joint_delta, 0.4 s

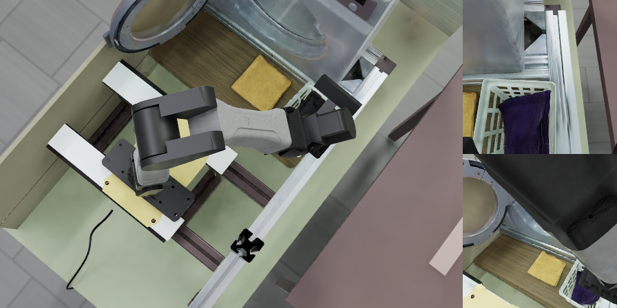R joints -41 101 49 -10 -19 -33, 288 -202 86, 55 -4 -83, -5 -100 2, 44. Camera -15 -230 1259, 14 11 -98, 62 -78 0

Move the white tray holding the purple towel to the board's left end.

R503522501499499503498
